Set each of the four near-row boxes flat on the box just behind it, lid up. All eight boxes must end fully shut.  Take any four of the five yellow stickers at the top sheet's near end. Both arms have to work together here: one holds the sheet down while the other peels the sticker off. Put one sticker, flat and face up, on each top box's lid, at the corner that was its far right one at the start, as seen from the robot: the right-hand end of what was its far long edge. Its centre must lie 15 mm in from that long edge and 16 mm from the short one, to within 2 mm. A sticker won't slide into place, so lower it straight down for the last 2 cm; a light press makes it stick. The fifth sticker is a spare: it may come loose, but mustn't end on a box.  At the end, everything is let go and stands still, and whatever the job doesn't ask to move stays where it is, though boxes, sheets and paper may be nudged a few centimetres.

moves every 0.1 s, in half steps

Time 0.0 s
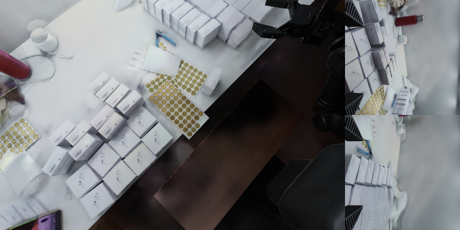C578 R572632371417526550551499586108e653661277 L468635198466524591594500535108e563655144

L483516503487510507500
L465530504473520515500
L446546508459528521500
L435558507450534523500
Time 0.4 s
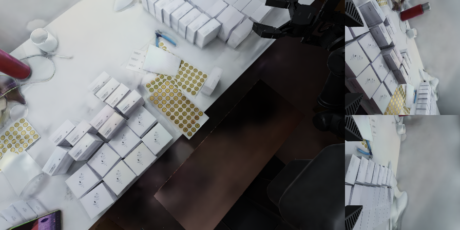C578 R572632371417526550551499586108e653661277 L461641198473538589596516522108e554652138

L431562509446538525500e388432439
L431566506446538525500e389424451
L431568506446538525500
L431566506447536523500
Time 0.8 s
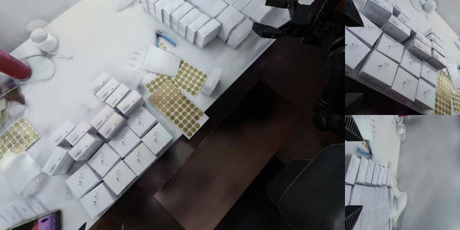C578 R572632371417526550551499586108e653661277 L444655200486570570590538480108e527635128

L431564506446536525500
L429560504446536525500
L429560504446536525500
L429560504447536526500
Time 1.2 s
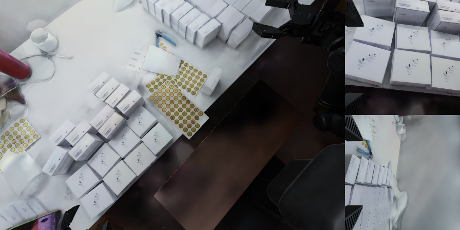C578 R572632371417526550551499586108e653661277 L429667201485590542572539442108e507618131

L442552503456532520500
L453544498462526515500
L475526494477512508500
L496510493493502501500
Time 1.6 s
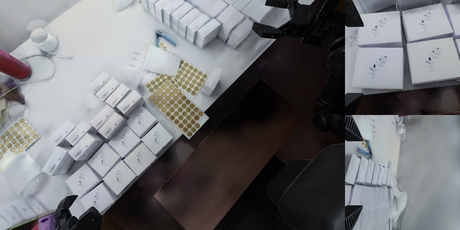C578 R572632371417526550551499586108e653661277 L421673202481595525558531425108e496603136

L501506496
hold
hold
hold
L500520503
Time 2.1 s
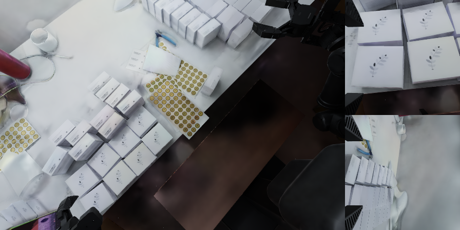C578 R572632371417526550551499586108e653661277 L421674202481595525559531425108e496603136

L501540504500502500500
L506562500
L507574499499504499500
L509560494
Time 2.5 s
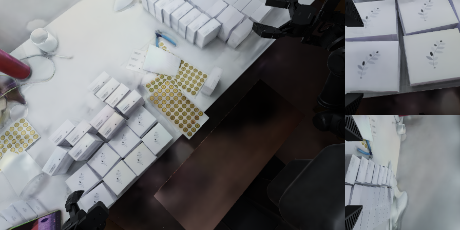C578 R572632371417526550551499586108e653661277 L421685203481594527557533425108e493598139

L507542487494502497500
L509528497
L510520496e500502500
L516514502e510524487
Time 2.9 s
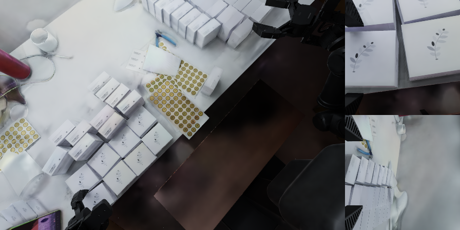C578 R572632371417526550551499586108e653661277 L423690203482595525557531424108e492595140

L517506506
L518502507
L518502507e519538482
L515502507e520542483
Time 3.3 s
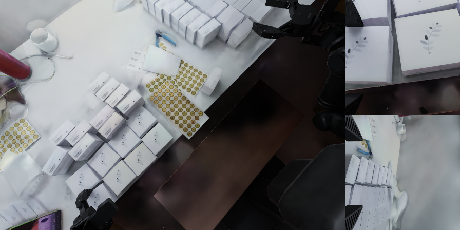C578 R572632371417526550551499586108e653661277 L426691203482595524557530423108e495600137

L515502513
L513498502493500496500
L511496492485500490500
L506498492487500493500
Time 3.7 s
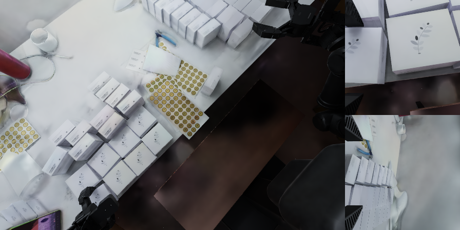C578 R572632371417526550551499586108e653661277 L429690204486597521558525422108e493597139

L499504490493500498500
L503510492
L500502497e504510496
Le506512494
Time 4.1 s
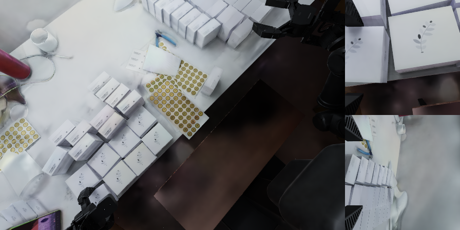C578 R572632371417526550551499586108e653661277 L429690203486597518558522422108e492594140

hold
hold
hold
hold
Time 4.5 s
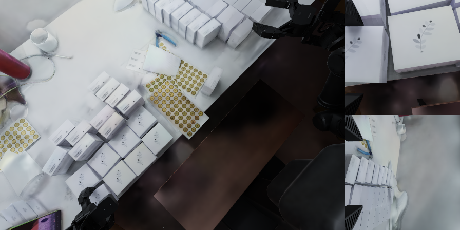C578 R572632371417526550551499586108e653661277 L429690203487597518558522422108e493596140

L496490501508502506500
L491480506517504512500
L496490513515502507500
L494500511507500504500
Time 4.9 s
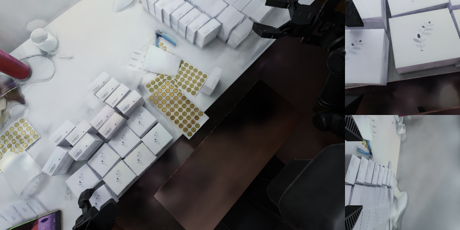C578 R572632371417526550551499586108e653661277 L428690204482595525555531423108e497604135

L496508504
L497512500
L497508500
L496504499
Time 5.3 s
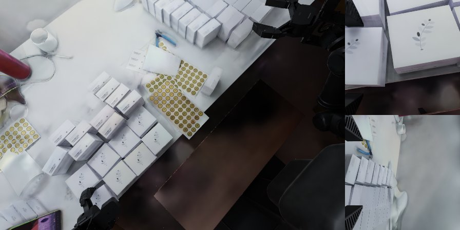C578 R572632371417526550551499586108e653661277 L428692204482595525555531422108e496603136

hold
L497498500
L500498497
L502500493
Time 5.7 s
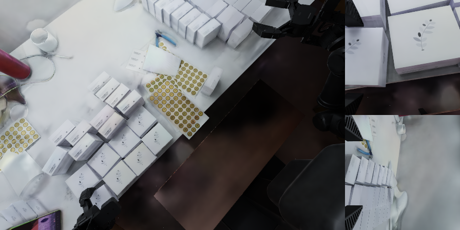C578 R572632371417526550551499586108e653661277 L428692204482595525555531423108e496603136

L503502494
L503502497
L504500496492500494500
L509498492483500488500
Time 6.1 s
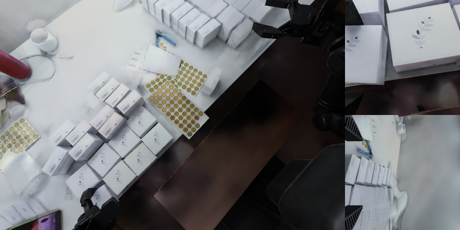C578 R572632371417526550551499586108e653661277 L429692203485596522556527422108e495601137

L502496490487502493500
L499504490494500497500
L503508492
hold
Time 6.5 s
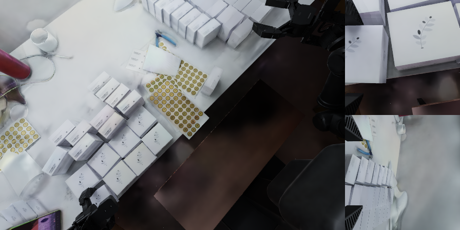C578 R572632371417526550551499586108e653661277 L429691203487597519557523421108e492594141

hold
hold
L500484497483502488487
L500466497468504478487
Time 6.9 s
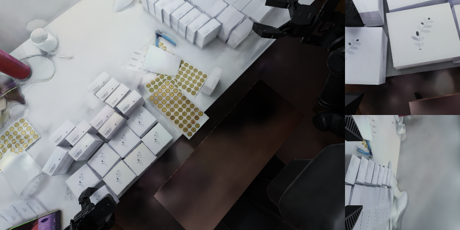C578 R572632371417526550551499586108e653661277 L430689203494599512558513420103e488588146

L492472497469506485470
L497496494480502488476
L500500497492500494484
L499500499497500500490
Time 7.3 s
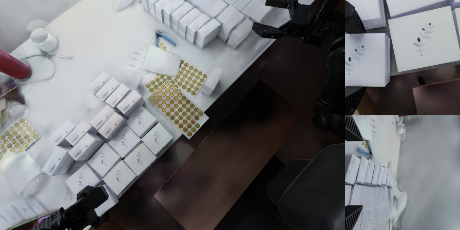C578 R572632371417526550551499586108e653661277 L429686202500600500557500418087e483580159

L500470500500500500490
L500440500500500500490
L496422507
L497422508
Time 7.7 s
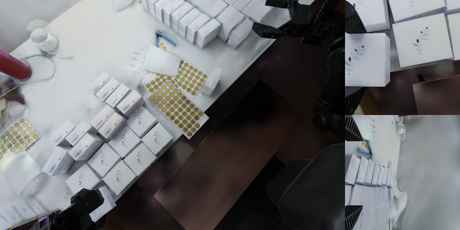C578 R572632371417526550551499586108e653661277 L429675201501600499557499418087e485578155

L497454508
L498484507e503504489
Le502508493
L501498504
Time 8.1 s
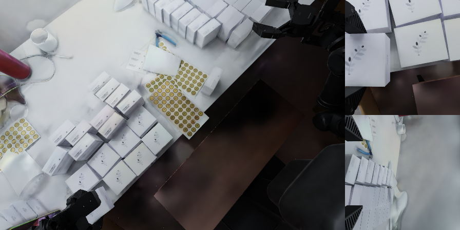C578 R572632371417526550551499586108e653661277 L429671202500600500557500418087e486578154

L500498503
L500498503
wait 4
L483500520500496500490
L467498538500494500490
L441498565499490501490
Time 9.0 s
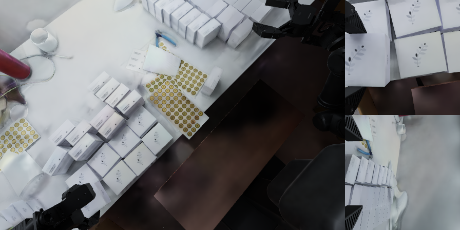C578 R572632371417526550551499586108e653661277 L424670208501600500560500420087e483577162

L422502584499484501490
L429512574499486501490
L444522549499488501490
L469524516499494501490
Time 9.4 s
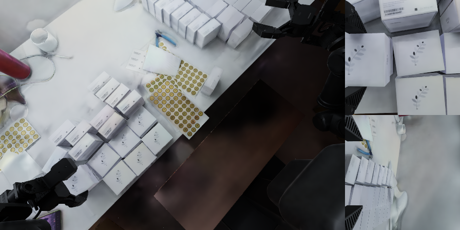C578 R572632371417526550551499586108e653661277 L413671222500600500566500425087e479584184

L489522503
L496512496
hold
hold
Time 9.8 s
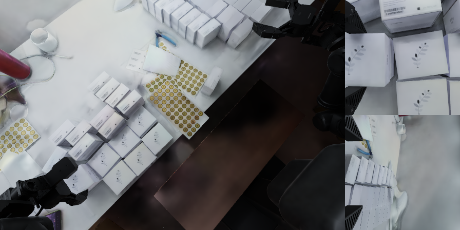C578 R572632371417526550551499586108e653661277 L412674222500600500567500425087e479588187

hold
hold
L500500500500498500514
L500500500500500500510
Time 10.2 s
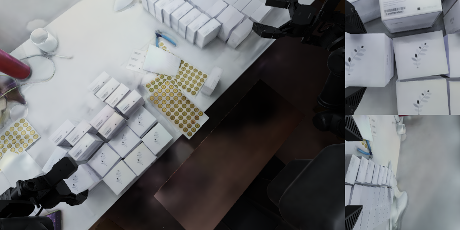C578 R572632371417526550551499586108e653661277 L412674222500600500567500426088e479588187

L500498500500500500507
hold
hold
hold
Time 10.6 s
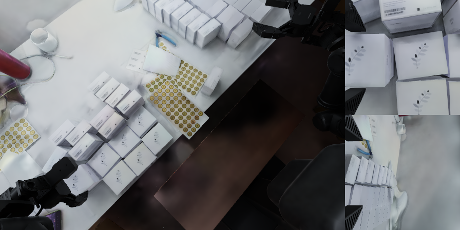C578 R572632371417526550551499586108e653661277 L412674222500600500567500426096e479588187

hold
L501476499
L503452500
L523468495506496506500
L550498499511498512500
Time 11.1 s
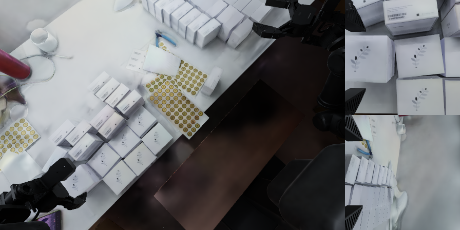C578 R572632371417526550551499586108e653661277 L414669221496600502569504427096e480580178

L585512499517500512500
L575504508514500509500
L588510507517498512506
L559508507513500510506
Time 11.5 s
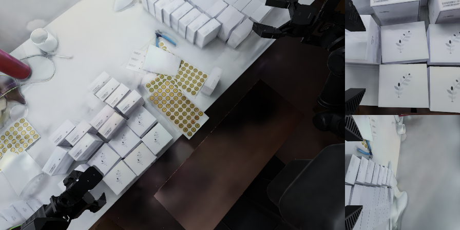C578 R572632371417526550551499586108e653661277 L428672221487598512569517430098e486576154

L578516503514500509505e539576396
L548504506513498513500e534578414
L565510524514502503500
L527496510507500507500
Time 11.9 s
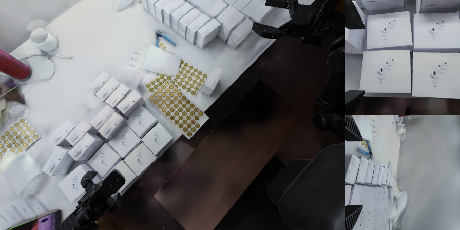C578 R572632371417526550551499586108e653661277 L438674221481596519568527432102e492586141

L542508506510498507500e516446488
L527504499506500506500e511448495
L512504489
hold
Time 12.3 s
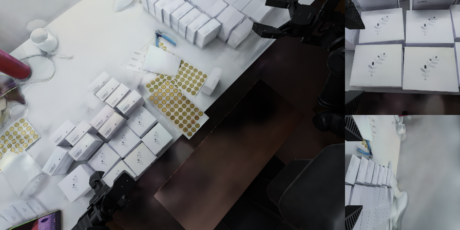C578 R572632371417526550551499586108e653661277 L443675222478595522568531433102e493580139

hold
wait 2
L499518501
L499538501
L501558501
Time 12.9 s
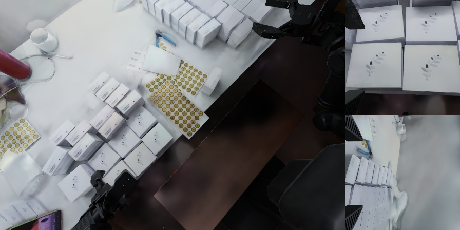C578 R572632371417526550551499586108e653661277 L442680222477595522567531433102e493585139

L500566503500498497500
L504552501
L504532501
L500516503
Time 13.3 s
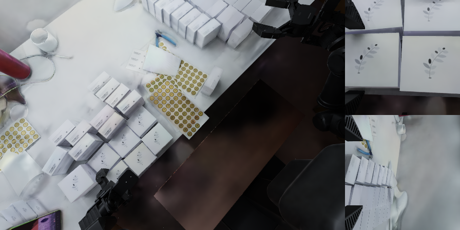C578 R572632371417526550551499586108e653661277 L442688223478595522568531433102e493596139

L507516504
L511510506
L517506509
L521506510
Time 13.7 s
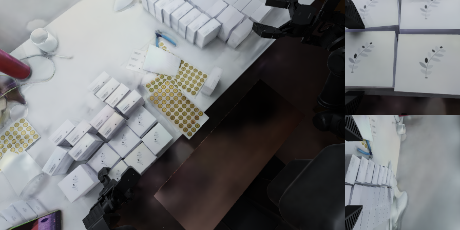C578 R572632371417526550551499586108e653661277 L443690224477595522568531434103e493599139

L521506510
L523506506
L524508502
L520504495493500493500
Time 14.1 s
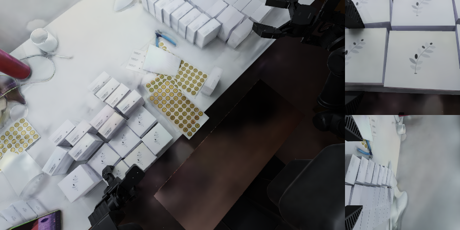C578 R572632371417526550551499586108e653661277 L448690225479596521568529433103e493600139

L519502488485500487500
L507500499493498490500
L499498504
hold
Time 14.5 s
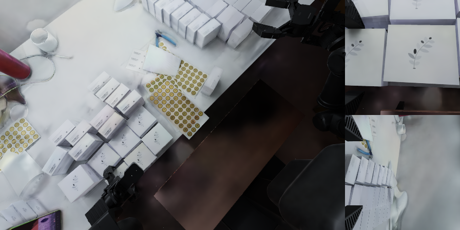C578 R572632371417526550551499586108e653661277 L449690224484597516570522432103e494607140

hold
hold
L504488499486502486492
L509474494472504474492
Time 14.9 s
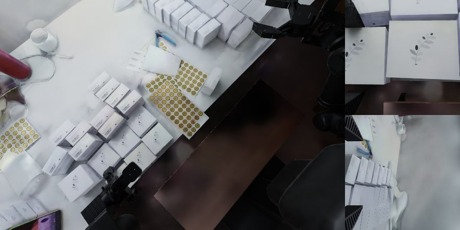C578 R572632371417526550551499586108e653661277 L451689222492599507570511430100e494612143

L500474511482502478475
L490480515490500487478
L493492507496498496485
L497496506500500500490
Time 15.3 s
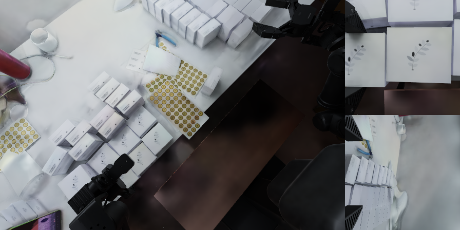C578 R572632371417526550551499586108e653661277 L450686223500600500570500429087e492619151

L499468501500500500490
L499438501500500500490
L496420504e487458493
L496420504e487456496
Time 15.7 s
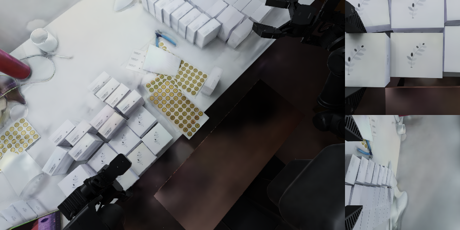C578 R572632371417526550551499586108e653661277 L450675223501600500570499429087e490614150

L496452501
L499484504
hold
hold
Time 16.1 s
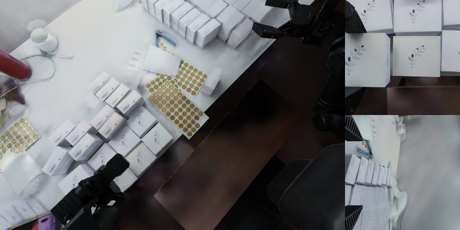C578 R572632371417526550551499586108e653661277 L450671223500600500570500429087e489612151

hold
L483498520500496500490
L465500536
L439502567501492501490
L419500586501486501490e470516618
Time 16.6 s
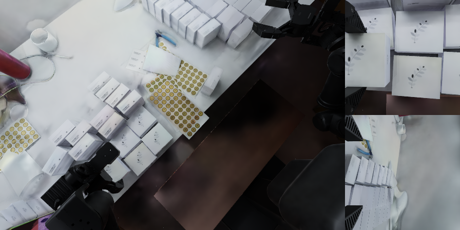C578 R572632371417526550551499586108e653661277 L441672233500600499574500432087e487617163

L431506578501488499490e474496603
L438508551500492500490
L466514522
L489516505
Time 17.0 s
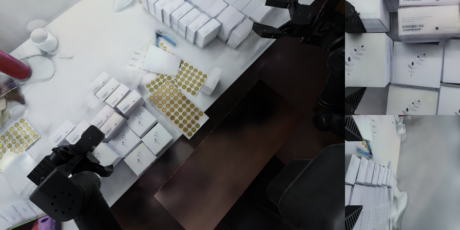C578 R572632371417526550551499586108e653661277 L432674242501600500577499436087e483617177

L496510499
L499506499e497490494
Le497490494
hold
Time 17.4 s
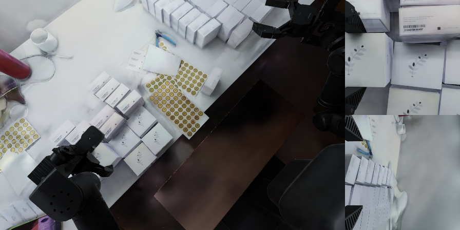C578 R572632371417526550551499586108e653661277 L432675242501600500577500436087e483616177

hold
L500500500499498501514
L500500500500498500510
L503502500500500500507
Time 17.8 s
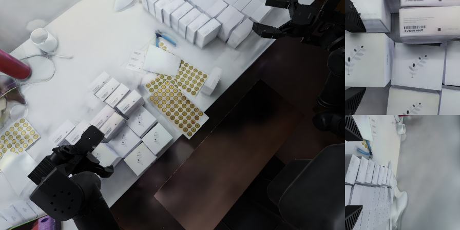C578 R572632371417526550551499586108e653661277 L431675242500600500577500436095e483616177

hold
hold
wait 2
L500476500
L503452500
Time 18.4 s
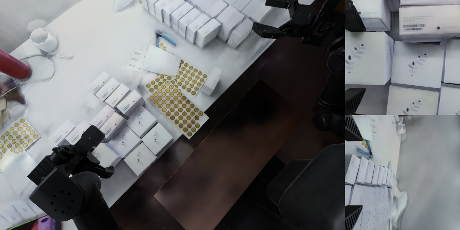C578 R572632371417526550551499586108e653661277 L432672242501600499577499436096e483615174

L548470498513506513500
L596500496522512523500e522486367
L633528488521518524506e534472359
L639532488519518523506
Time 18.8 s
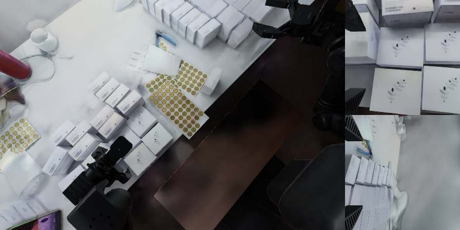C578 R572632371417526550551499586108e653661277 L449672241485598515572522434098e487611155

L610526491515514516507
L581518491510512513500
L540508495506506506500
L518504496
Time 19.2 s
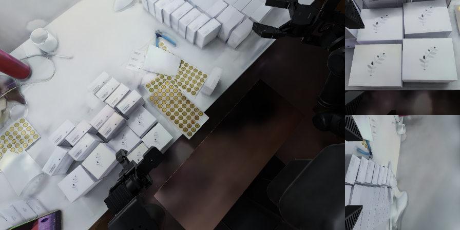C578 R572632371417526550551499586108e653661277 L463675240479595523566531431104e491605144

hold
hold
hold
L500518503
L500536503
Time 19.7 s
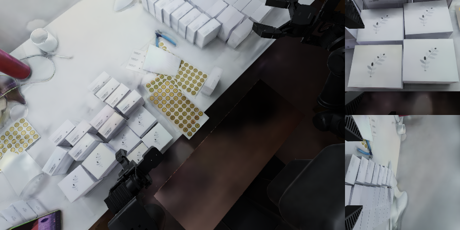C578 R572632371417526550551499586108e653661277 L462677240479595523565532431104e491605145

L500558500
L499566501
L501552501
L503534500
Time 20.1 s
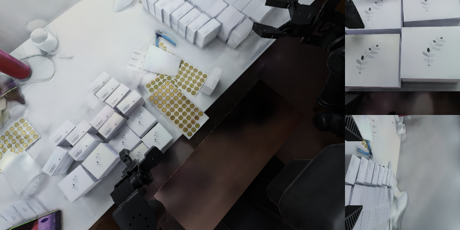C578 R572632371417526550551499586108e653661277 L462687240479595523566531431104e491610146

L504520504
L508518506
L513510507
L514506506
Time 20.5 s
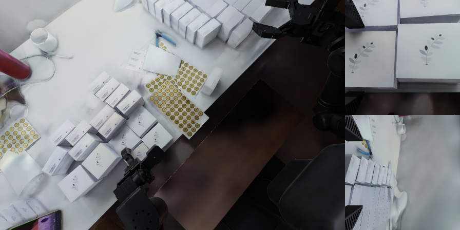C578 R572632371417526550551499586108e653661277 L463690242478595523566532431104e491612147

L518504507
L520504509
L518504507
L517502506
